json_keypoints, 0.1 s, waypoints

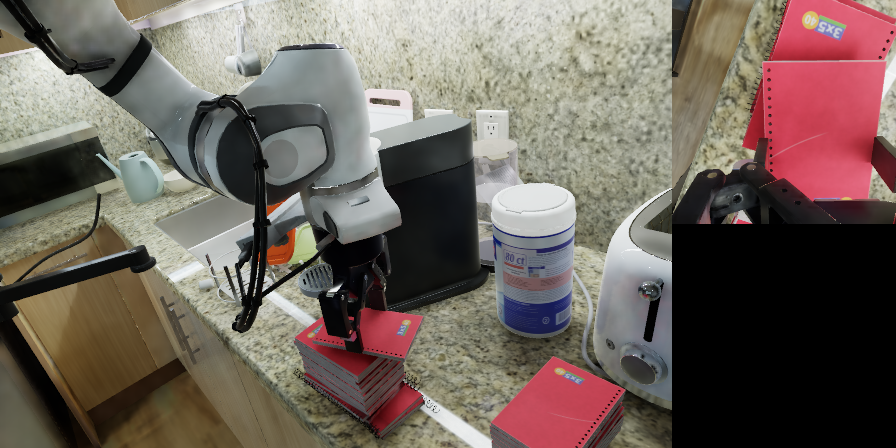R 556 48 125, -1 1 -100, 90 43 0, 76. Camera 302 -333 498, 48 76 -43, 77 -60 -20
{"arm": {"points": [557.0, 47.2, 244.6, 512.8, 27.5, 124.8, 599.6, 68.8, 124.5]}}

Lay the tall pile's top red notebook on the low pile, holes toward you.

{"arm": {"points": [541.9, 74.2, 242.6, 513.8, 69.3, 122.7, 569.2, 80.3, 122.6]}}
